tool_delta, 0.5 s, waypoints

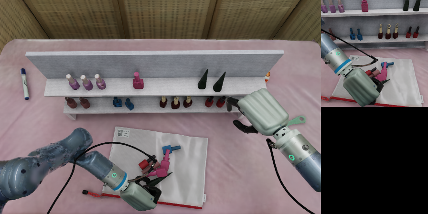R 196 607 209, -62 79 -1, -43 -33 84, 27, tips -28 95 112, -47 123 134, -43 80 86, -55 81 70, -70 83 57. L -34 835 44, 23 88 41, 46 27 -85, 21, tips 5 94 116, 22 117 138, 25 80 89, 38 82 73, 54 83 61. Camera 857, 0 93 36, 100 0 0

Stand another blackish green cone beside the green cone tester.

R509500540494531544507t501501499i500500500 L552482455511516485479
